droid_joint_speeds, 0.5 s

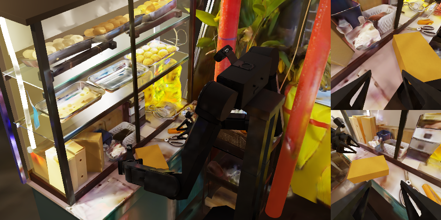R joints 11 11 16 -94 -4 20 12, 345 -66 106, 73 56 -38, 61 -80 0, 68. L joints 8 -29 -14 69 15 -43 -14, 424 237 60, 54 -57 -62, -73 -69 -1, 70. Camera -543 1277 1355, 49 -67 -56, -81 -59 0

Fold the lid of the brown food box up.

[-0.21, -0.15, 0.37, 0.64, 0.33, 0.08, -0.42, 0.40, 0.05, 0.06, -0.11, -0.27, -0.22, 0.07, 0.32, 0.30]
